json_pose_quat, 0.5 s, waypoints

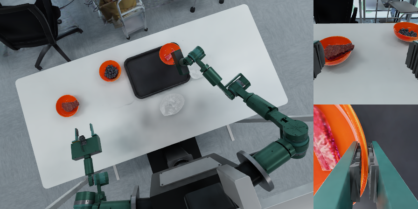R 598 -191 86, 31 4 -95, -94 -11 -32, 7. L 362 469 218, 93 -1 -36, -1 -100 0, 80. Camera 247 59 1296, 10 -3 -99, -32 -95 0
{"right": {"position": [0.598, -0.191, 0.086], "rotation": [0.119, -0.738, 0.655, -0.107], "gripper": 0.007}, "left": {"position": [0.362, 0.469, 0.218], "rotation": [0.001, 0.824, -0.004, 0.567], "gripper": 0.080}}

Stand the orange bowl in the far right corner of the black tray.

{"right": {"position": [0.599, -0.189, 0.061], "rotation": [0.119, -0.735, 0.658, -0.111], "gripper": 0.000}}
